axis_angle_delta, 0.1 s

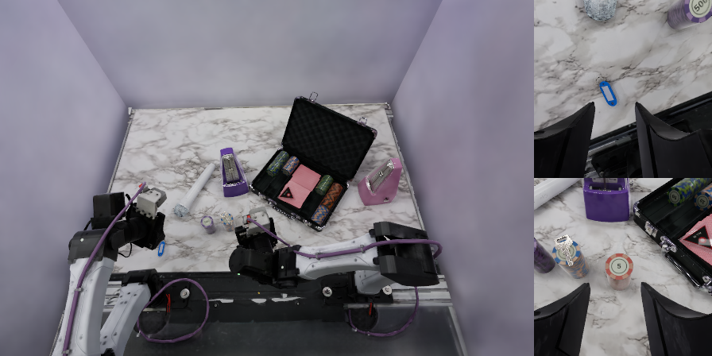R 168 2 123, 91 25 -32, 27 -96 1, 51. L 154 286 129, 52 -23 -82, -41 -91 0, 40. Camera -124 -47 905, 50 1 -86, -2 -100 -2

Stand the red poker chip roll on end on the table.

done
